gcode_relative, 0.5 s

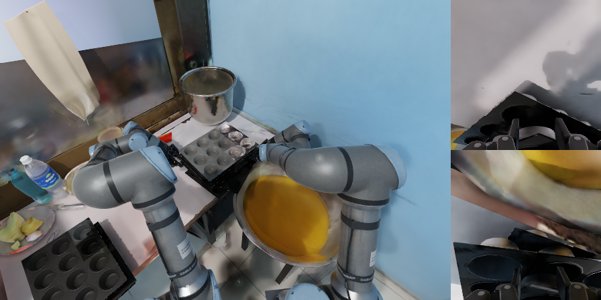R 681 -207 82, 18 61 -77, -95 30 1, 41. L 676 191 84, -8 -64 -77, 99 -11 -1, 40. Camera -61 -4 952, 68 -4 -73, -8 -100 -3

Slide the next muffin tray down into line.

T1 G91 G1 X17.0 Y-13.7 Z0.4 A0.1 B-0.1 C5.3 S40.3
T2 G91 G1 X-17.2 Y-17.5 Z0.1 A0.4 B0.1 C5.3 S40.2
